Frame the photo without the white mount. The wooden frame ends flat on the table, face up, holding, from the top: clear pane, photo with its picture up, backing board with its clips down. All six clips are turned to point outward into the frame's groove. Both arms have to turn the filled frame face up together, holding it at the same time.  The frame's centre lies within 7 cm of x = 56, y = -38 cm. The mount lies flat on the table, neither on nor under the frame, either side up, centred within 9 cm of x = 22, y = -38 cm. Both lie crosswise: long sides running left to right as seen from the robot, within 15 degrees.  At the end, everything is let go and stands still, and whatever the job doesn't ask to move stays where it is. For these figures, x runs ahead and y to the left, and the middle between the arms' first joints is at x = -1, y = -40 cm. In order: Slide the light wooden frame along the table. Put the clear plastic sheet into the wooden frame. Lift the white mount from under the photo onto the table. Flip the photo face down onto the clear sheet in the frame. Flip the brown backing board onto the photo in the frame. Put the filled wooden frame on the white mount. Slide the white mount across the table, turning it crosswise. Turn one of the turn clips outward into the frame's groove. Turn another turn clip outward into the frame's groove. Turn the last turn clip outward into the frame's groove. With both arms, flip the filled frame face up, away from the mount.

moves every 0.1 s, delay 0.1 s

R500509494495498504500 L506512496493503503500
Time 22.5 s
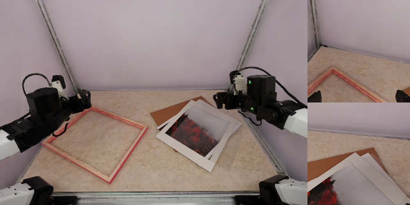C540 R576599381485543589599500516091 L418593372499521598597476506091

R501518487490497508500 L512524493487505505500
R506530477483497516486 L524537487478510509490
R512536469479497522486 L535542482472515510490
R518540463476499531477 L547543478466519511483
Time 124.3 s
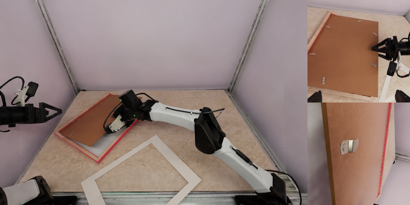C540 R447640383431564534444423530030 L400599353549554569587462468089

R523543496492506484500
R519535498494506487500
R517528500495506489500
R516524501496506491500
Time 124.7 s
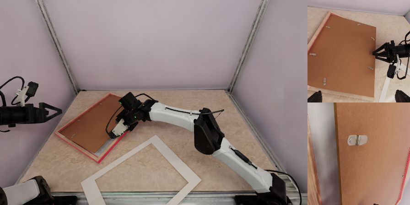C540 R452645380437572530436431534030 L400599353549554569587462468089

R515520502497506491500
R524514497488516492505 L501506504496498500500
R533507491479526492505 L503512508491496501500
R547493482471538494513 L514522514485496503492
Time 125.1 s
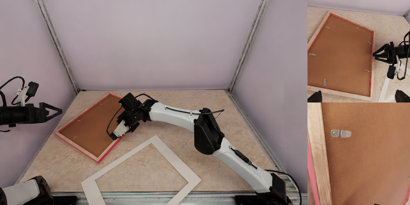C540 R454647378441576527435435539033 L400599353549555568587462468089

R559479475467547496510 L521531518479496506492
R570478467466552495516 L533540522475499510485
R574483464466554495510 L539545526473500514490
R575501462467555492516 L542547528475502518485
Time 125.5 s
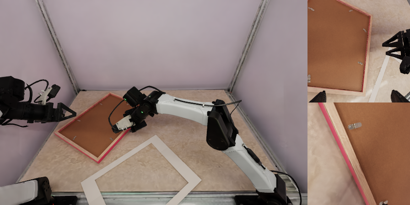C540 R468637370450584522453452574049 L413608356553569550585458469076

R577519459467556489510 L542543530478503522491
R577531458468557486516 L540537533485504525486
R578534457470558484510 L540534534489506527491
R575532458473558484513 L540538534493507529493
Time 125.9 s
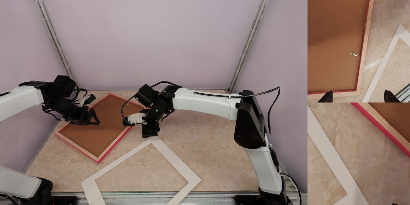C540 R487633358462591516492480598068 L431625362543588519588464468059

R574530459476559483507 L540541533495508531500
R573533461479559482505 L535541529499509529500
R571537462481558481500 L530538527501509527500
R565542467484553480500 L518532522504507521500
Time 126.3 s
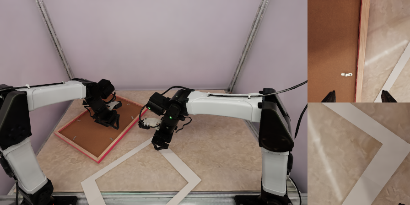C540 R505636346476597507538502593077 L448641369520598505589484457055

R558545471487547480500 L512526519505506517500
R544545481491538481500 L503521514505502511500
R534546487494530483500 L501516514506501506500
R522542494498519486500 L499512514506499503500
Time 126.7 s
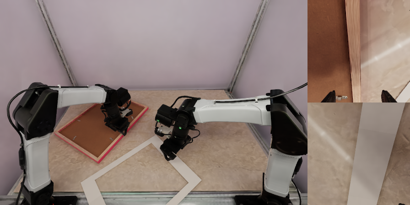C540 R518645337489599500570508571077 L453652371507600502586495450055

R517542498500511488500 L497511511505499502500
R516541499500507488500 L494514506503499503500
R517541499500505487500 L492516503501499504500
R518540498499505486500 L493514503501499504500
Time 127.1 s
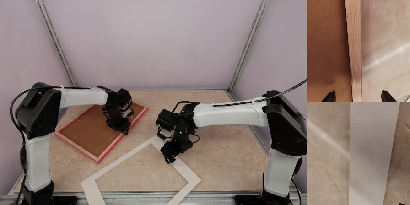C540 R519649336489599500576508565077 L454654373508600505586495450055

R520540498499504486500 L493513503501499504500
R520537497499504486500 L492511502501499504500
R521536497499504486500 L492510501501499505500
R521534497499504486500 L492508502501499505500
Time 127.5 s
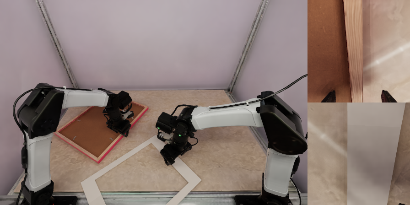C540 R519653337489599500576508565077 L454657372508600504586495450055

R523533496499504486500 L493506502501499504500
R523531496499504485500 L492505503501499504500
R523529496499504485500 L492504503501499504500
R521528497499504486500 L492504502501499504500
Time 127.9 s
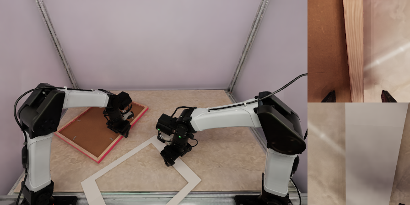C540 R519655336490599499576508565077 L454658372508600504586496450055

R521527497499504486500 L492504502501499504500
R521527497499504486500 L493503502501499504500
R522527497499504486500 L495503501500500503500
R521525496499504487500 L496502500
